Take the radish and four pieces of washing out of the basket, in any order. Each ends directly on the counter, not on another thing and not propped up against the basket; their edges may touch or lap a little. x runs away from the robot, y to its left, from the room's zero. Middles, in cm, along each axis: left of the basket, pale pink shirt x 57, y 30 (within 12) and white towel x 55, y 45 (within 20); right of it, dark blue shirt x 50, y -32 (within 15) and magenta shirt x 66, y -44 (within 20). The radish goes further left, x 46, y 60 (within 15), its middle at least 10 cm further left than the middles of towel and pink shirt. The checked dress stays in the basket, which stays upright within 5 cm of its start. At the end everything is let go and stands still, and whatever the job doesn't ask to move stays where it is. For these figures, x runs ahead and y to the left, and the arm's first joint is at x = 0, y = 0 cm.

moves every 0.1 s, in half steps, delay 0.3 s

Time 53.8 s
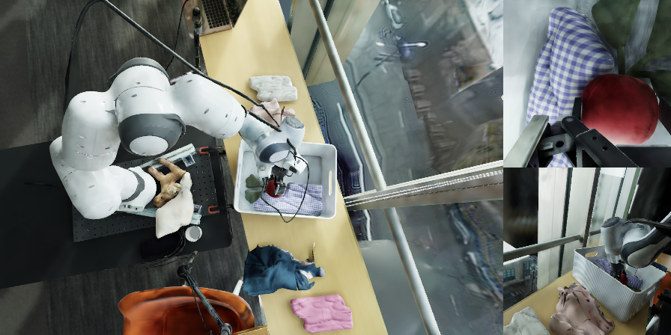C578 R523757281489586451483547587070e444618308

R518514495500498496460
R513512495
R510510497
R506510499
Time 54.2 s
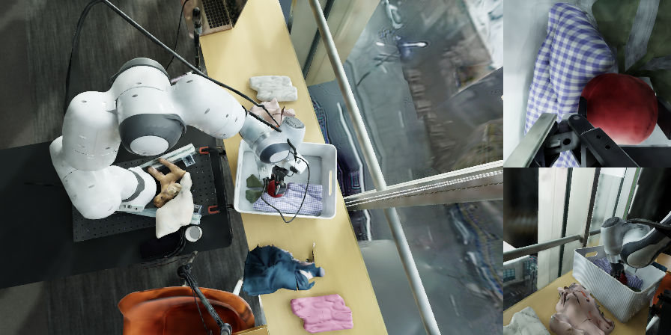C578 R525758281491587451483547587065e445619308

R503510501
R498510501
R498510501
R498510501
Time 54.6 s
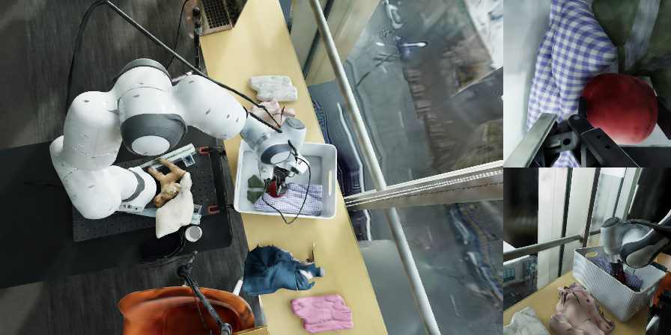C578 R526758281492587451483547586065e445619308

R498510501
R496510502
R496510502
R496510502
R496510500
R496510500
R496510500
R496510500
R494510501
R494510501
R494484501
R493458504
R489412508502504499490
R485366515504506500490
R470322530509514500490
R453294544513522500490
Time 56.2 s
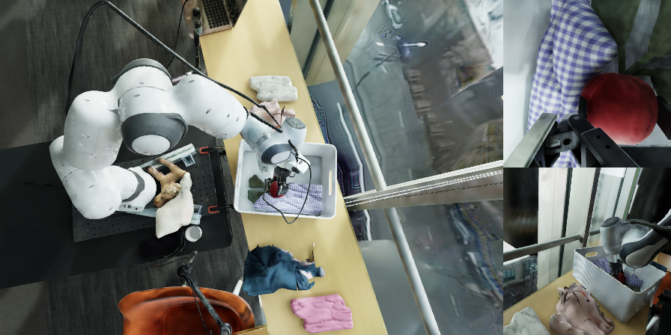C578 R528756281493587451484548586065e444618307

R436294571518532499490
R423306589522540499490
R413336617526546502490
R412364636528548501490
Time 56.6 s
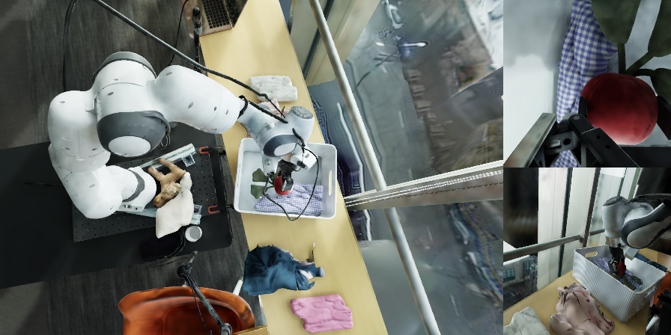C578 R530737285494588454491546588065e438610305

R420398655524548503490
R425422665522548504490
R432450673520546507490
R438466676516542509490
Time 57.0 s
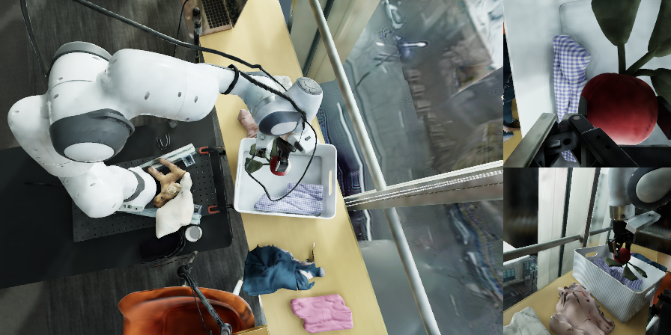C578 R523714305488595470517532593065e426600301

R445482675515540510490
R453496673513540511490
R456508671512538514490
R458514670510538515490
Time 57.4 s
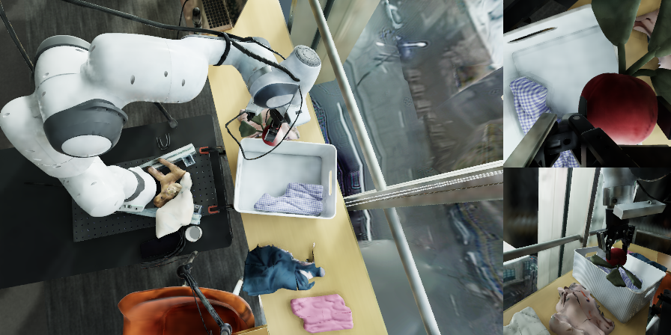C578 R516710333484597484538521590065e424599304

R461520671511536517490
R461522671511536517490
R461526671512536518490
R462530670512538518490
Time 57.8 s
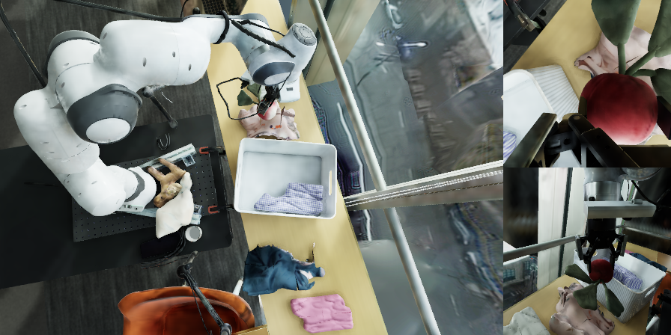C578 R512715360479598495555516582065e427605311

R465536671510538519490
R468540672512538518490
R473548674513538520490
R475554673514538522490
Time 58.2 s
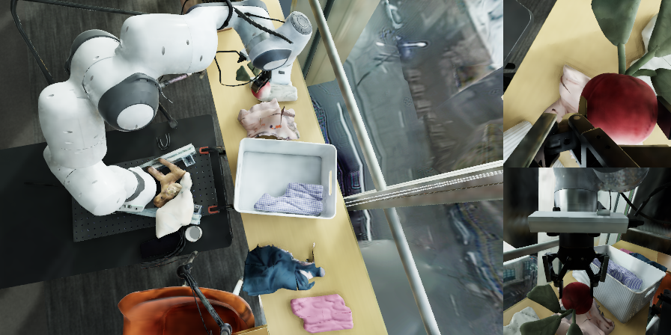C578 R506723385473596506569515571065e432614320

R477564669513540525490
R480570665513540525490
R487580644512534523490
R491586623511528521490
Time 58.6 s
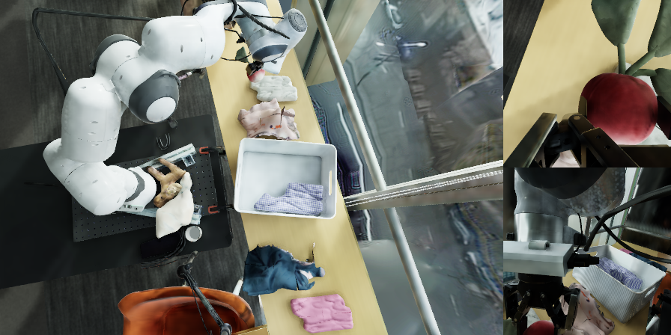C578 R502733406467593517580518558065e436626327

R497572583509518516490
R504556554507510510490
R507530535508506507490
R508512523507502505490
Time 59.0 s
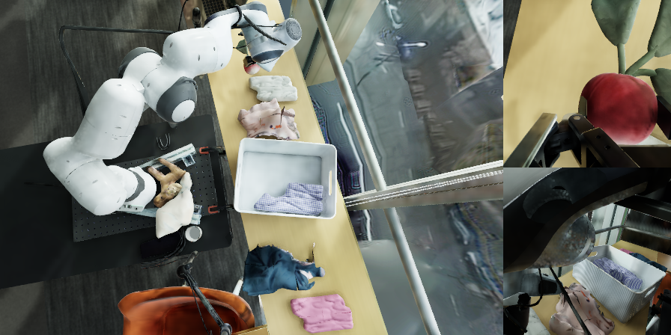C578 R499750425462589526587524544065e440644334

R505496518506502503490
R499496514
R494496510
R494496510
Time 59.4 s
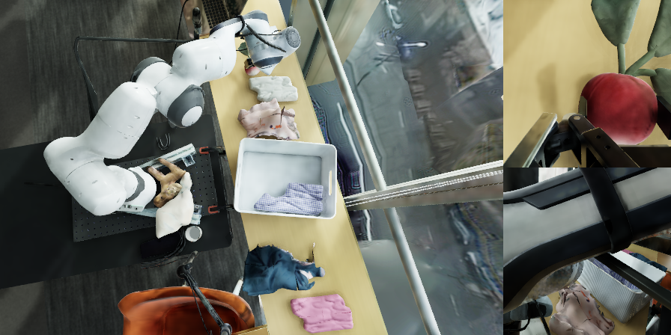C578 R500758429462588529588524542065e442654335

R494496510
R494496510
R493496508
R493496508
R493496508
R493496508
R493496508
R493496508
R493496508
R493496508503500505524
R493496508503500505524
R493496508503500505524
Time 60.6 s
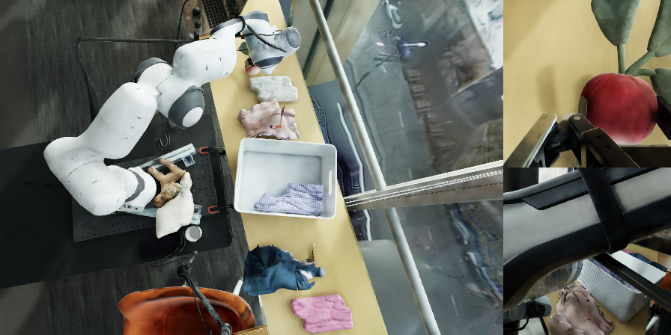C578 R500758429462588529588524541065e442655335

R494492510503500505516
R497480511504500503506
R499472510
R498474505
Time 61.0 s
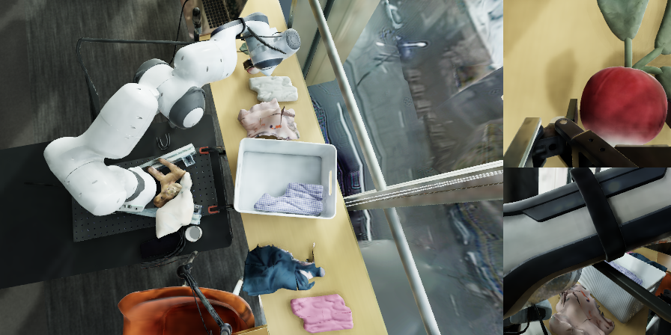C578 R500761429461588529588525541086e443656335

R496480500
R493488495
R491492491
R491496491
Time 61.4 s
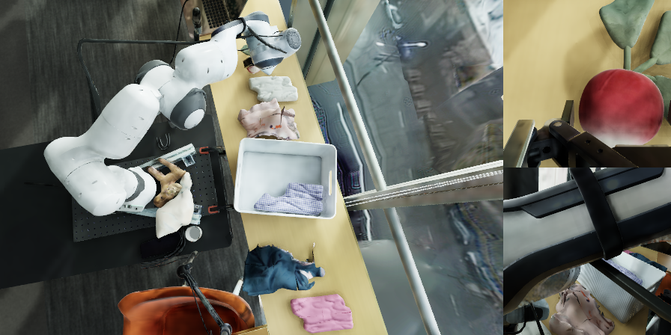C578 R501759431462587531588524541089e443657335

R492498493
R503478485
R515456478
R536418465
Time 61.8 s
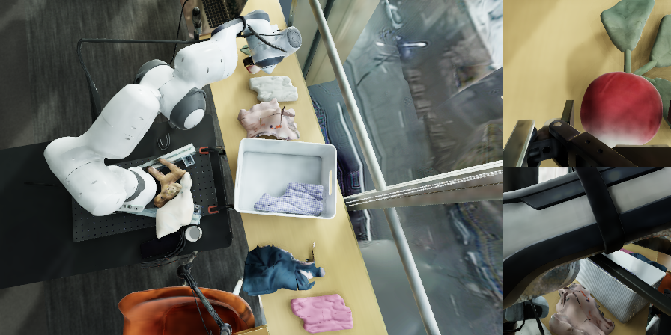C578 R500758431461587531587525542089e443656335

R550388455
R556376447
R558378444
R548408454494498497500
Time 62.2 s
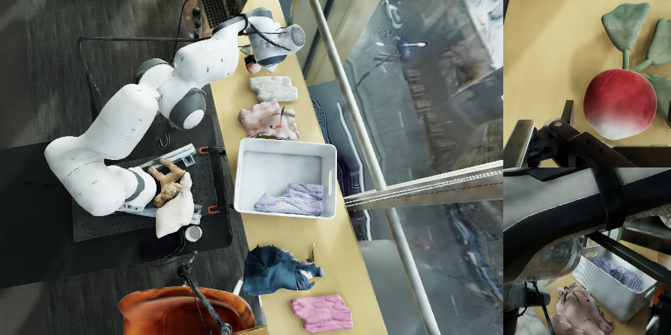C578 R504748428460586532587526542089e444652333

R536436465494498497500
R522474481493498495500
R513500491493498495500
R510514497494498494500
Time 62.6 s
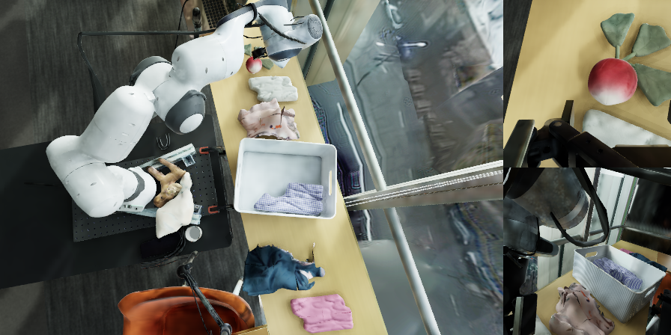C578 R510731422459585533587526542089e446646329

R510516497494498494500
R511516499494498494500
R511516499494498494500
R509514500495498496500
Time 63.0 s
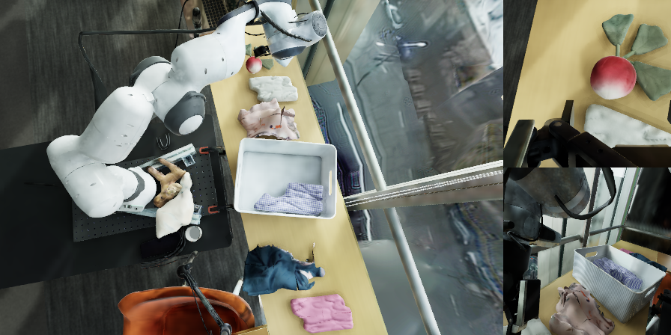C578 R511728421458585532587527542089e446644327

R508512502
R506508503
R505504502
hold
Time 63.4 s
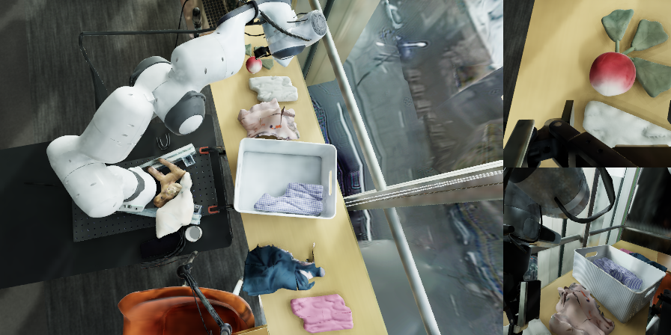C578 R512729420459586530587526542089e446645328

hold
hold
hold
hold
